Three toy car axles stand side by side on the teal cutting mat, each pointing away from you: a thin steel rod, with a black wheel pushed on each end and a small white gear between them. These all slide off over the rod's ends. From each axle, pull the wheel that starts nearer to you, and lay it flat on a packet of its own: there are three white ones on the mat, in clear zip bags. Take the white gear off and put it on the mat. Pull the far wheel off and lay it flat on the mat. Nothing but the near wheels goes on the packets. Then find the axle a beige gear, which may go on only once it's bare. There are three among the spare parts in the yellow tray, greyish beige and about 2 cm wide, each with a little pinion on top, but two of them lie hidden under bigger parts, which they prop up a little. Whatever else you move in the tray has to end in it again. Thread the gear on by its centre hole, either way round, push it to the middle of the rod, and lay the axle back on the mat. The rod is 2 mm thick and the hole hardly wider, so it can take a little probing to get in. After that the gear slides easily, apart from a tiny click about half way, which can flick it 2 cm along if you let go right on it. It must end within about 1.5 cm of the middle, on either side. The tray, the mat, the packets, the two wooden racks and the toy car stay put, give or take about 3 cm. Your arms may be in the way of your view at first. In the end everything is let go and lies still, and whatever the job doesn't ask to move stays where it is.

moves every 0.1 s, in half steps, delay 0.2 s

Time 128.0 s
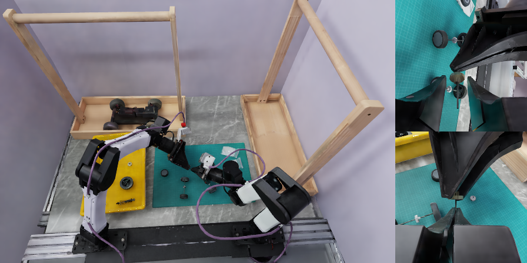C556 R495722354413524542541488591001 L496720357588540474518421442031

L447464527
L436450537
L434444535504500494500
R496504506496506498500 L435442515512498497535
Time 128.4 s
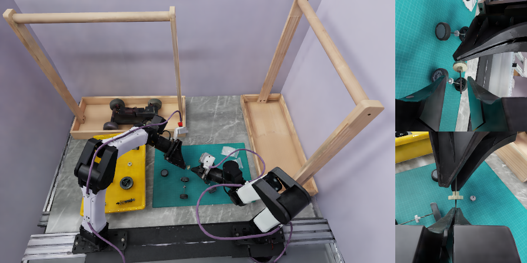C556 R495722354413524542541488591001 L489718360587542475521421442031

R489506511492512496500 L436442499520494501535
R479510523485524489500 L445442483532488504524
R470508537479534487500 L451436478544482506500
R463502552475544485500 L459440482552478509500
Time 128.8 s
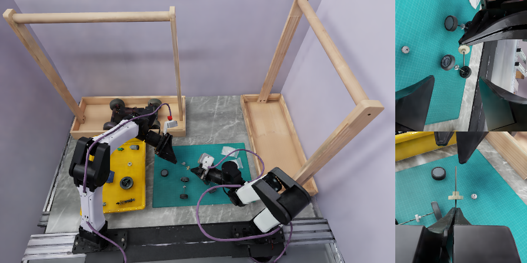C556 R494725353415528544543490590001 L479714362587544479524424440065

R467506558471550485500 L464448498556476509500
R473516557469554480500 L466458508554472511500
R477526555467554478500 L463464512554470511500
R479536551465554476500 L461462510554468511500
